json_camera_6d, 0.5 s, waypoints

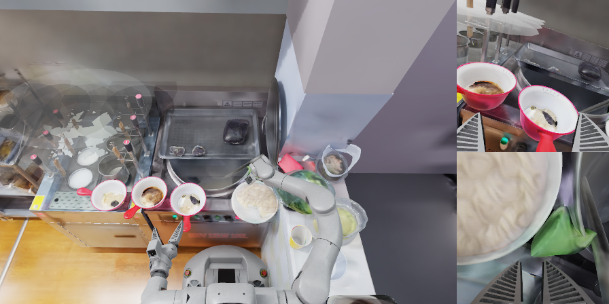R 193 133 1539, 16 21 96, -56 -79 27, 27. L -268 336 1255, -3 -54 84, 95 -27 -14, 119. Camera 1429, 2 -57 -82
{"right": {"position": [0.193, 0.133, 1.539], "rotation": [-0.813, 0.583, 0.011, -0.559, -0.785, 0.265], "gripper": 0.027}, "left": {"position": [-0.268, 0.336, 1.255], "rotation": [-0.302, -0.797, -0.523, 0.953, -0.268, -0.143], "gripper": 0.119}}

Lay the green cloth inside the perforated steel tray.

{"right": {"position": [0.176, 0.129, 1.543], "rotation": [-0.972, 0.235, -0.013, -0.231, -0.942, 0.242], "gripper": 0.046}, "left": {"position": [-0.268, 0.336, 1.255], "rotation": [-0.302, -0.797, -0.523, 0.953, -0.268, -0.143], "gripper": 0.119}}
